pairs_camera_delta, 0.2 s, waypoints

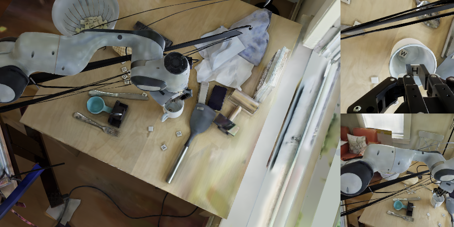R 12 -52 1339, -1 28 96, 100 1 1, 17. Camera 1395, 1 -29 -96

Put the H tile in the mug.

position x=-1 y=+1 z=+3 rotation rx=+0.0 ry=+0.1 rz=+0.0 grip=-17
